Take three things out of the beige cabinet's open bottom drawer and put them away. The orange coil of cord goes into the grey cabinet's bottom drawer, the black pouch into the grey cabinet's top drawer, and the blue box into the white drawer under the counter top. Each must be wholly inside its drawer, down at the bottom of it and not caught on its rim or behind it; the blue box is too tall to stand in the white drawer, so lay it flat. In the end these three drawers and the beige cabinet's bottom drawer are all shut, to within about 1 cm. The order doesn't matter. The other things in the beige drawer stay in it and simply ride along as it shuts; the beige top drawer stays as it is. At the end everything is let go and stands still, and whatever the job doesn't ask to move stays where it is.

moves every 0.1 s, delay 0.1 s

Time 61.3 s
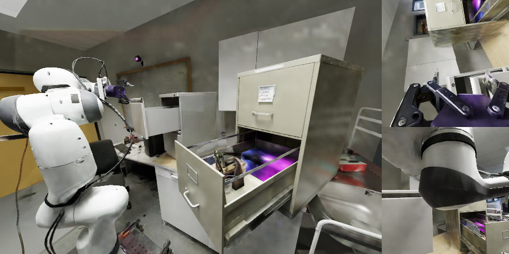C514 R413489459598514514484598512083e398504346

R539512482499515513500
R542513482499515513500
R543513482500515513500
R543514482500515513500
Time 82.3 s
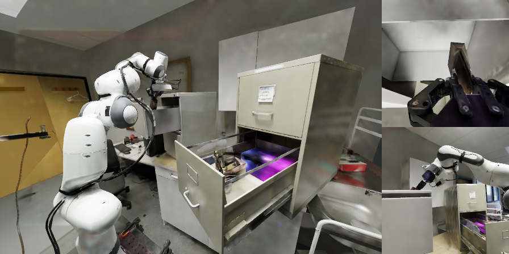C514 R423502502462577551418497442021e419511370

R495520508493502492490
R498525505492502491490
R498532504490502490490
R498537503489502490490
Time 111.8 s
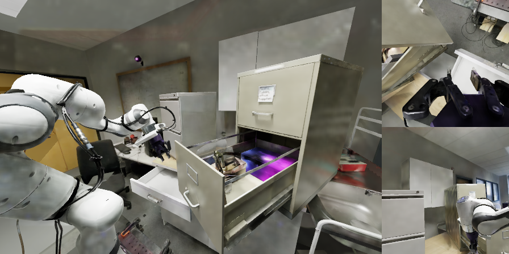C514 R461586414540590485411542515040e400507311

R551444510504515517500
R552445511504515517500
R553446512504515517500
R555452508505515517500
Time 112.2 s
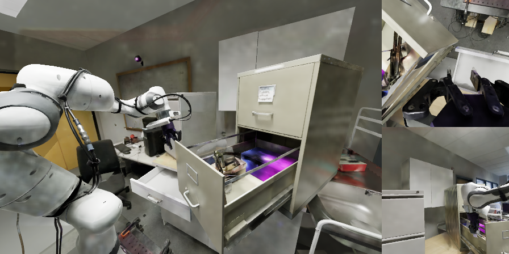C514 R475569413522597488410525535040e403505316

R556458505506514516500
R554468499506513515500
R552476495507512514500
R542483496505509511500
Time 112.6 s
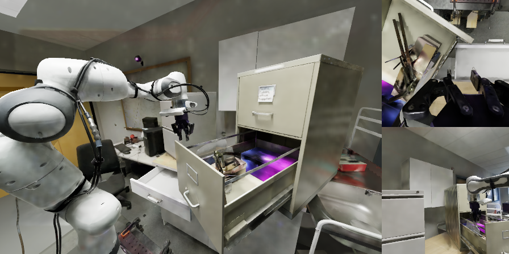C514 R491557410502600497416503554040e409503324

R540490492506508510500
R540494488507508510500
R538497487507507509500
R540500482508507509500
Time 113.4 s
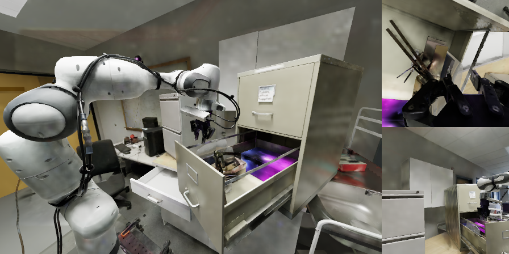C514 R509556397484597517430477568040e416503329

R526522494513512510495
R516528506513512509495
R508525513509509505495
R501523518507507503495
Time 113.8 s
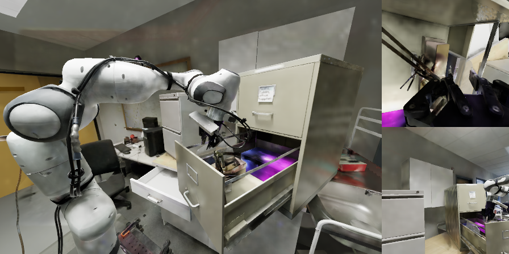C514 R514563394476590535445457572035e418503330

R498519518506506502495
R496516517505506501500
R496513515504506501500
R495510513504505500500
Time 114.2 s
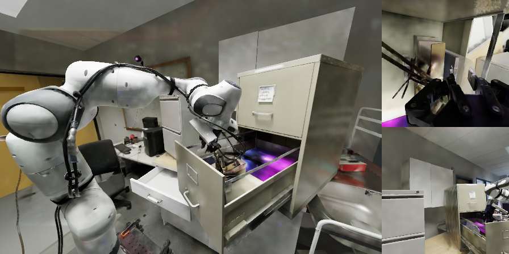C514 R513568397475588541450452572030e418503329

R496508512503505500500
R497507511503504500500
R498507511502504500500
R498507511502504500500
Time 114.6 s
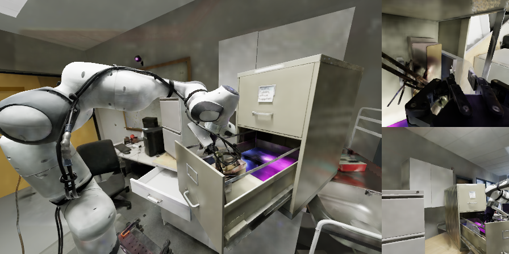C514 R511571399475586545454449572030e416503327

R499506510502504500500
R501504509501503499500
R502502507
R503501506
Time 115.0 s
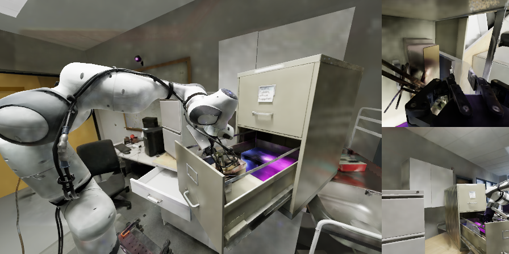C514 R510572401475585547456447573030e416503327

R504500505
R504500505
R504501505
R503501504
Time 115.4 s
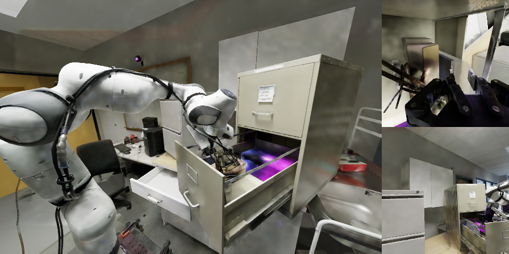C514 R510572401476585547456447573030e415503326

R502501503
R502501501
hold
hold
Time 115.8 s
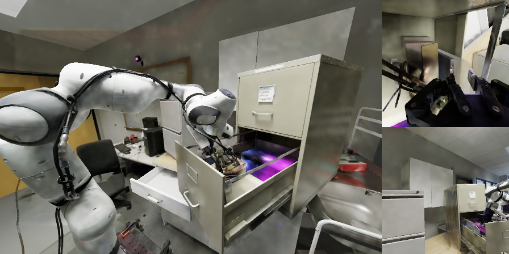C514 R511572402477585547456448573030e415503327

hold
R493509503
R485518506
R484526506
R485530503
R488530501
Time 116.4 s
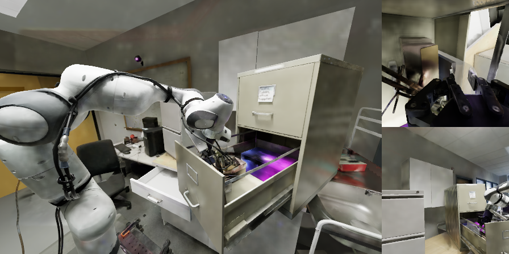C514 R509579404477585547457448574030e415503326

R490529501
R492526501500498499500
R494523502498498497500
R496519502496497496500
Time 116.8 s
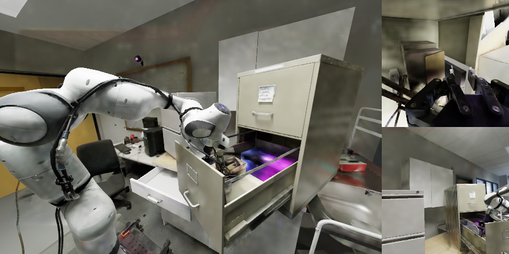C514 R507586403478586546459449575030e414503326

R497517501494497495500
R499513499491496494500
R500510498489496494500
R502507496486496493500
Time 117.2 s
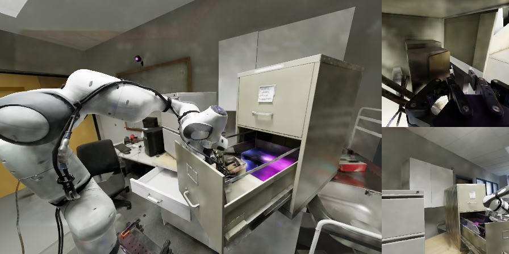C514 R508590403482589541455455577030e414503326

R504507494483496491500
R506507493482496491500
R506507493481497491500
R504507496486498494500
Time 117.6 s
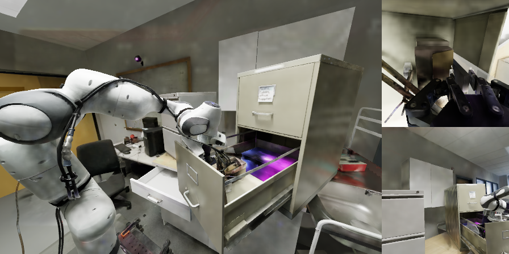C514 R510590401489595528450470581030e413503327

R502507500491498496500
R500507503495498498500
R499507504496498499500
R498507504496498499470
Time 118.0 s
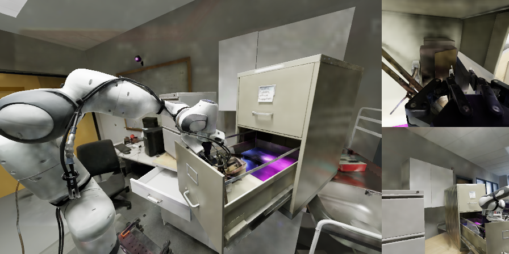C514 R511590399493597522449478583030e412503327

R498507505496498500470
R498507504496498500472
R498507504497499500482
R498507504497499500486
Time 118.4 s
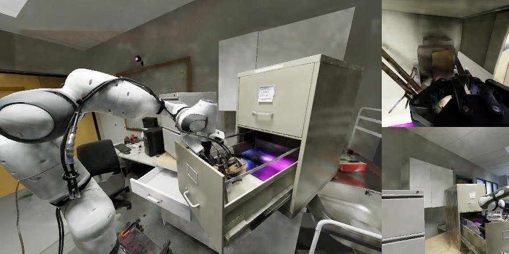C514 R511590399493598521448478583014e412503327

R498507504497499500486
R498507504497499500486
R498507504497499500490
R498507504497499500490
R498507504497499500490
R498507504497499500490
R498498504497499500490
R498489504496499500490
R497479504496499500490
R497468504496499499490
R496453505495499499490
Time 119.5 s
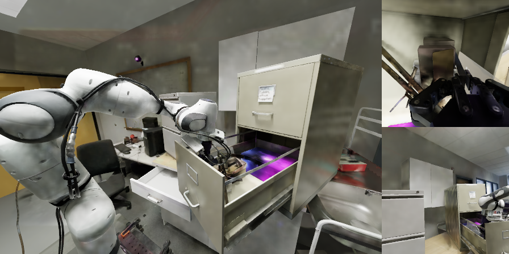C514 R511589399494598519448480583014e412503328

R495441506495500498490
R494431506495501497490
R495430501494501497490
R497431495493502497490
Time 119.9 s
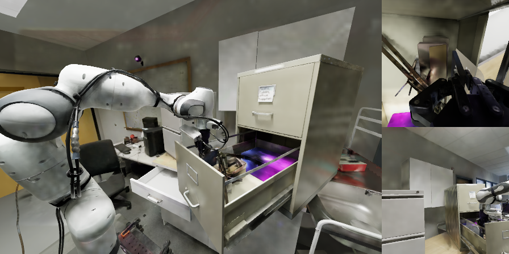C514 R510576401496599515448486584014e411503328

R499431493493502497490
R500429491492502496490
R501427491492502494490
R502424491491502492490
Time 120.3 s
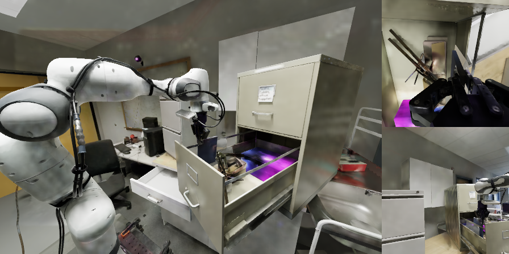C514 R509554401502600508449494586014e410503328

R502423491491502492490
R502422490490503491490
R504422490490503491490
R506444493492502494490
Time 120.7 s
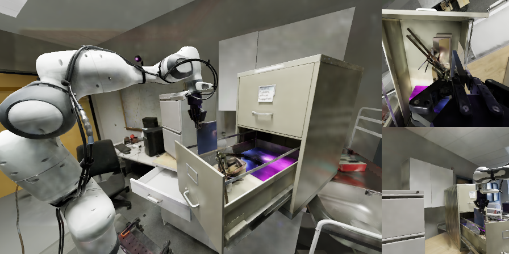C514 R507532399512599501450506587014e410503330

R506466495494502497490
R507485496496502500490
R506493496496501501490
R505494495497501501490
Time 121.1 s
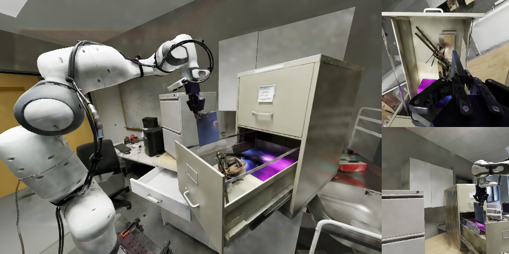C514 R508526399515599498451509587014e411503333

R503493493
R503492494
R502494496
R501497498
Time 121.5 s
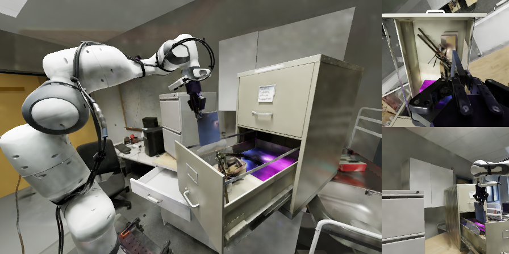C514 R509524398515599496452511587014e412503334

hold
hold
hold
hold
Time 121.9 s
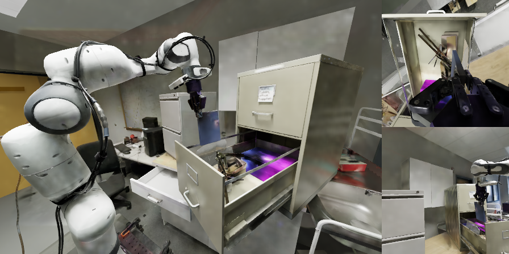C514 R509524398515599495453511587014e413503335

hold
hold
hold
hold
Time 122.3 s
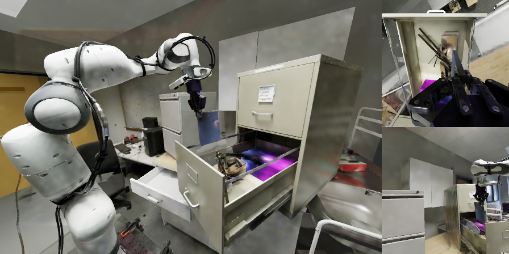C514 R509524398514599495452511587014e413503335

hold
R492495511498499500490
R484490522496499499490
R477484533494499499490
R481485530495500498490
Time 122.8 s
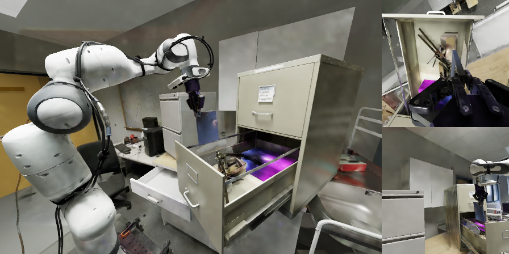C514 R505522401515599493449514585014e414503337

R482485533494501498490
R482486534494502498490
R480485537493502498490
R477491540493501498490
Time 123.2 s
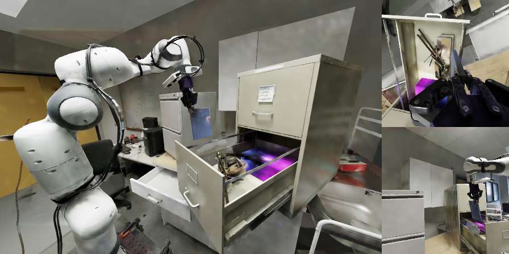C514 R499519409516598488447519583014e415503342

R476498542492501497490
R481502534494502498490
R483513529494502497490
R483522524495502497490
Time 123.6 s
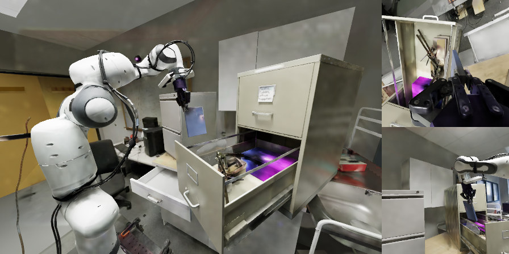C514 R492519420519596481446526580014e417504349

R484525519495502497490
R483533516496502496490
R484539515496501495490
R484545513497501495490
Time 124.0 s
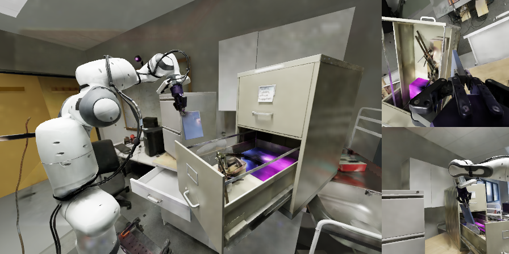C514 R486527428521594474446533577014e417505352

R487536507498501495490
R486536505499501495490
R484537505499500495490
R482542506498500494490
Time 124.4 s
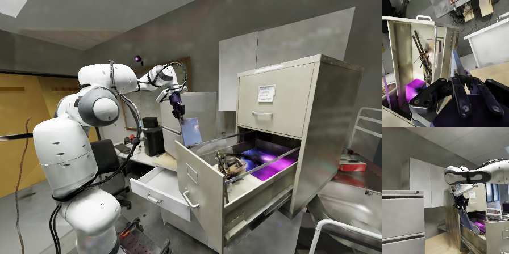C514 R484537431523593471446537575014e415504351

R484534504499501495490
R484536505499501495490
R484538506499500495490
R483542507498500494490
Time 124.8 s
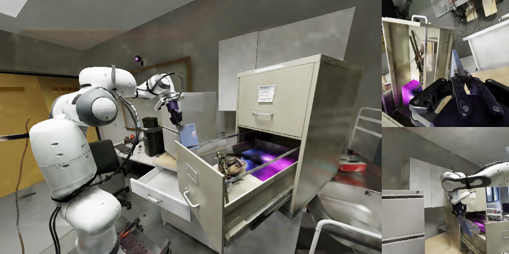C514 R479549435527591468446542573014e413504350

R486534504499501495490
R485536505499501495490
R486537506499500495490
R485542508499500494490
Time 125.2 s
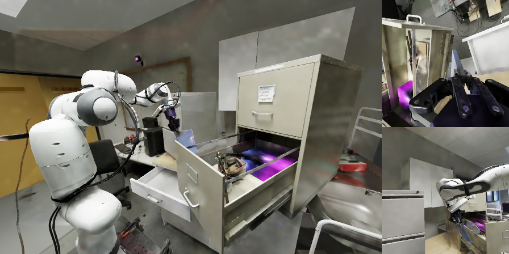C514 R475560437530589465446546570014e412504351

R487535507499501495490
R487537508499501495490
R487539509498501495490
R485544511498500495490
